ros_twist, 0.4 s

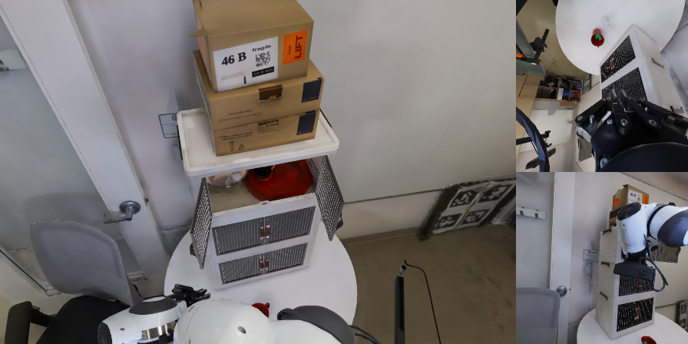R 467 120 509, 32 -68 -66, 92 38 5, 14. Camera 29 126 1492, 63 -26 -73, -39 -92 0

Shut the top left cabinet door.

twist: {linear: {x: 0.032, y: 0.058, z: 0.203}, angular: {x: 0.56, y: -0.32, z: -0.28}}
gripper: {position: 0.000}
